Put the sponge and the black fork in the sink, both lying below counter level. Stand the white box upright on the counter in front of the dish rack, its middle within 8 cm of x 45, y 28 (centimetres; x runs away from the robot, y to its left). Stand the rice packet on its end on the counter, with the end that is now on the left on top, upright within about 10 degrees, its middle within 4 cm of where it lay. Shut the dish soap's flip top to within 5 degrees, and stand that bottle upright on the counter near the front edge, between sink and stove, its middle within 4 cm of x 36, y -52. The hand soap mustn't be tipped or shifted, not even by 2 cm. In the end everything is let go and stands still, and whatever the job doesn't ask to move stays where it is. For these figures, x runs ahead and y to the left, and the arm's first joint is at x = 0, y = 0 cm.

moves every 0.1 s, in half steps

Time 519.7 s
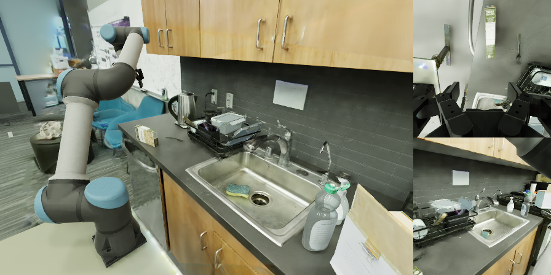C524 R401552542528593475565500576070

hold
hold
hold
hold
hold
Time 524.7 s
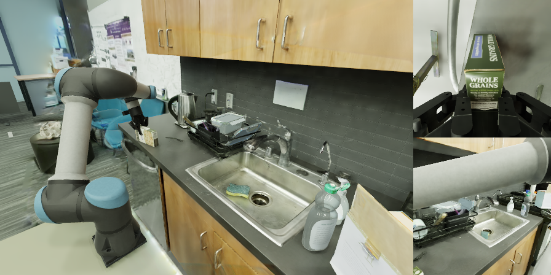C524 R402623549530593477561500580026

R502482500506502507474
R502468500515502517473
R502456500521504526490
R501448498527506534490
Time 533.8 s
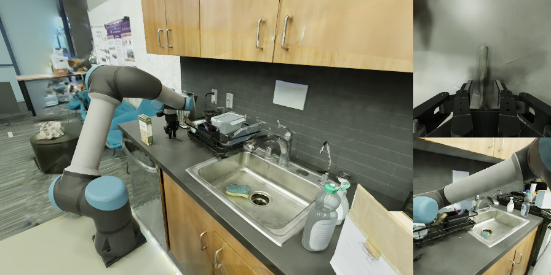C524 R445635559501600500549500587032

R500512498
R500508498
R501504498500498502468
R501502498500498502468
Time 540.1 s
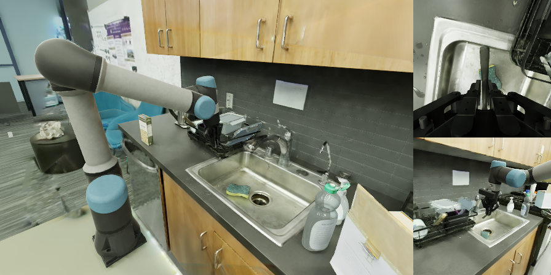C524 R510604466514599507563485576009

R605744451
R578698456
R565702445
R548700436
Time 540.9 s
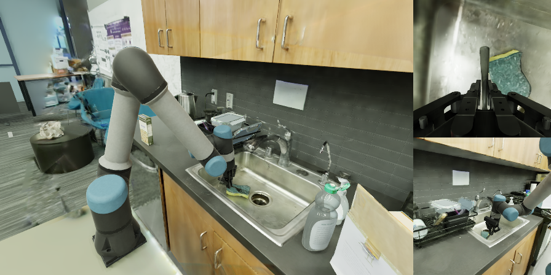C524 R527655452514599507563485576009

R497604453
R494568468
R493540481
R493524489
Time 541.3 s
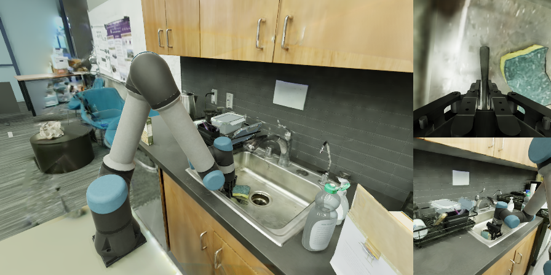C524 R527664448514599507563485576009

R494514493
R495508497
R495506497
R496504499
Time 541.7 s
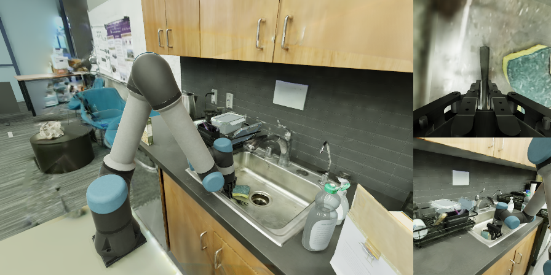C524 R527666447514599507563486576009

R496504499
hold
hold
hold
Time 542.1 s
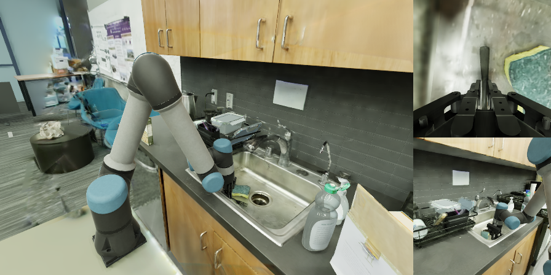C524 R526666447514599507563486577009

hold
hold
R502498500500500500516
R502498500500500500516
R502496500500500500516
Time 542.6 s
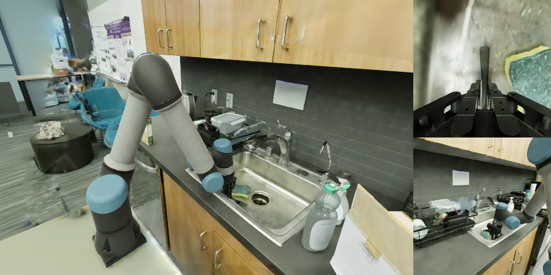C524 R526666447514599507563486577012

R502496500500500500516
R500472508500500500510
R498446515
R490408527500502500500
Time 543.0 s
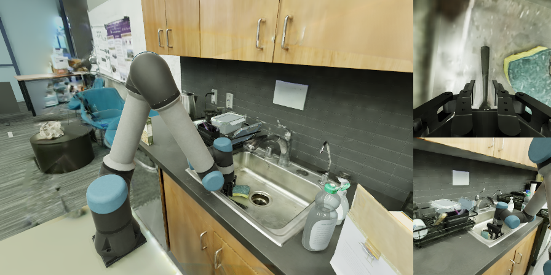C524 R526664448513599507563486577025

R484376535
R480360503500506500507
R479350466500510500507
R481354424500514500512
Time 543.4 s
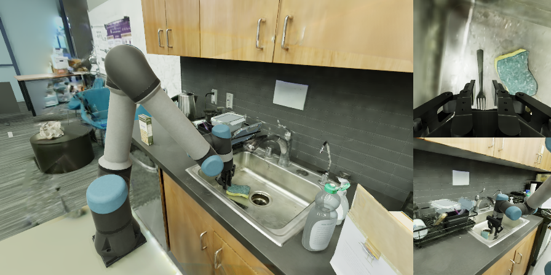C524 R524649449513599507565486575027

R482358393500516502512
R483366372500516502512
R486402396500512502510
R485406392500512502506
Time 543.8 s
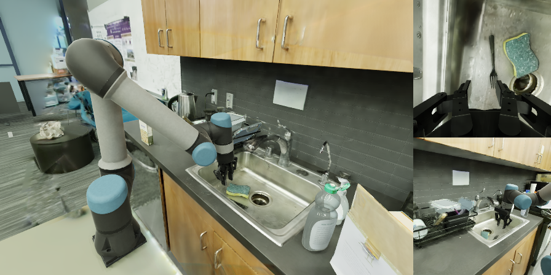C524 R522633435513599506569487571038

R486408386500512502508
R486402371499514502505
R489396358499516502507
R492390352499518502507
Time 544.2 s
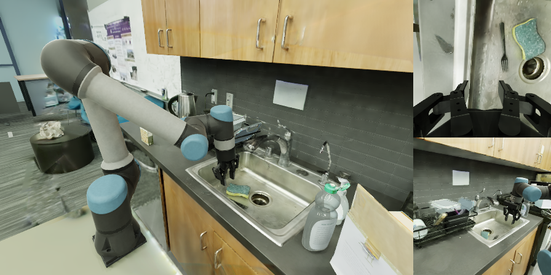C524 R521624423512599505573488568044

R494414386500514502507
R500412385500514502505
R506410383500516502500
R515400370500518502500
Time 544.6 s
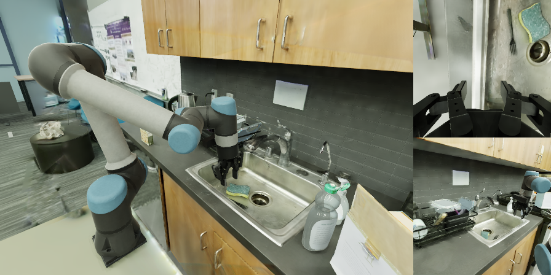C524 R521612406511599505578489562050

R521392361500522502500
R518414390500516502500
R524412389499518502500
R529408386499520502500
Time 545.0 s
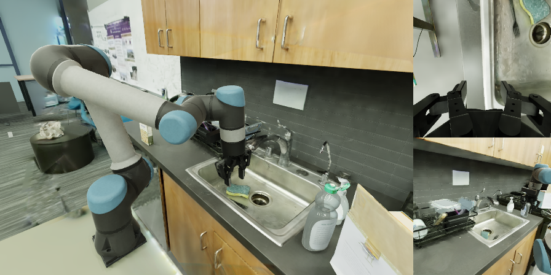C524 R523601391510599504582490556050

R537400375499522502500
R544392363499526504500
R535416392499520504500
R541414391499522504500
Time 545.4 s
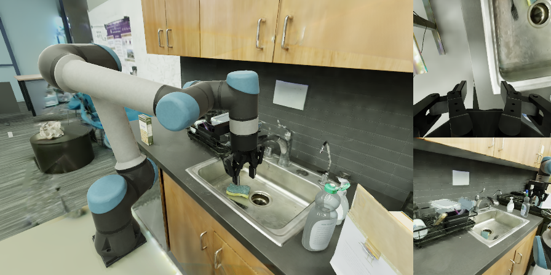C524 R528589377509600503587491548050

R544412388499522504500
R552404378499524504500
R560396368499528504500
R546418396499522504500
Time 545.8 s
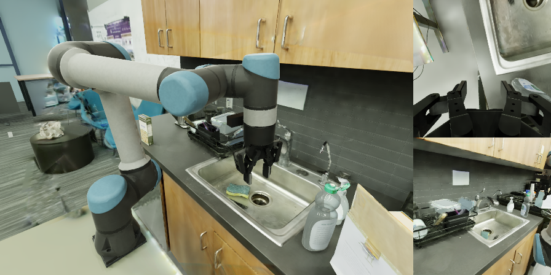C524 R534579363507600502592493539050

R549416393499524504500
R553414392499524504500
R563406381499526504500
R571398373499530504500
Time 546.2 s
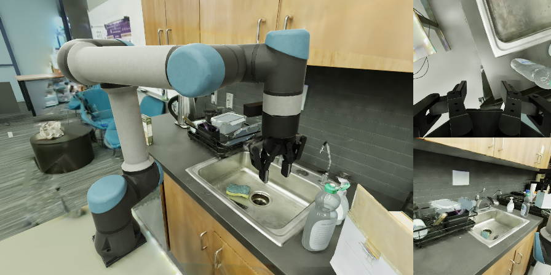C524 R541568350505600501595495530050

R576394368499532504500
R559418397499524504500
R561418396499524504500
R565416395499526504500
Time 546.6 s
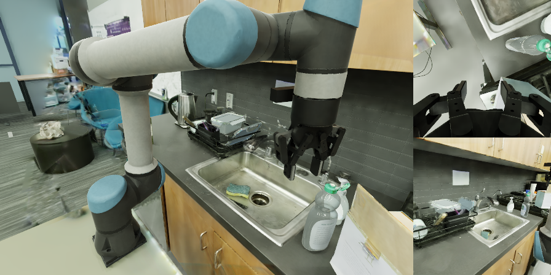C524 R548558338504600501598496520050

R572408385500528506500
R579402379500530506500
R582400376500532506500
R572414391499528504500
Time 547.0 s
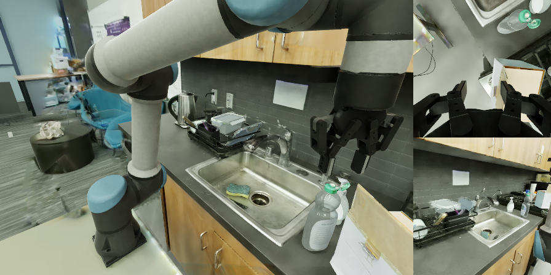C524 R558546322501600500600499507050

R561428406499524504500
R542452436499518502500
R525470459499512502500
R513484478500506502500
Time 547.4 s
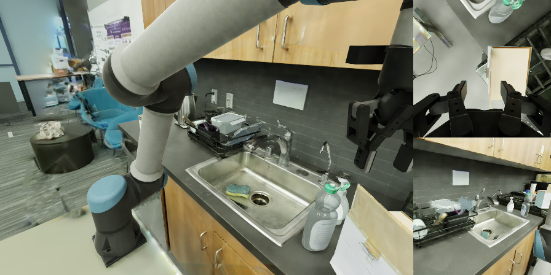C524 R564539314500600500600500499050

R505492488
R500496494
R499498496
R500498498
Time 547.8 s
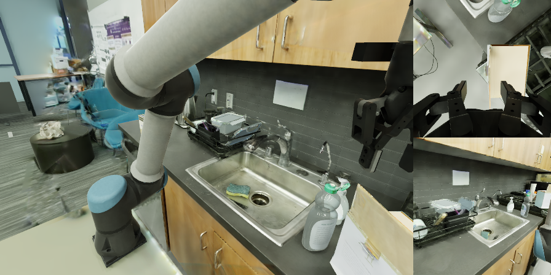C524 R565538313500600500600500498050

hold
hold
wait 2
R503510497
R505520495
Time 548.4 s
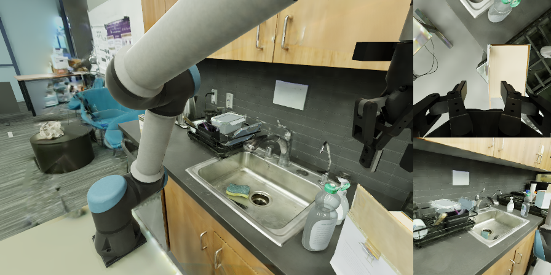C524 R565538312500600500600500498050

R508530492
R508536490
R510538489
R508538490
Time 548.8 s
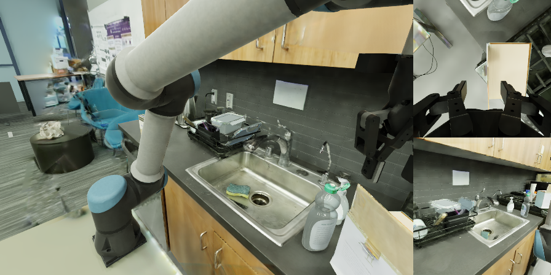C524 R566543311499600501600501498050

R508538490
R508538490
R508538490
R507538488
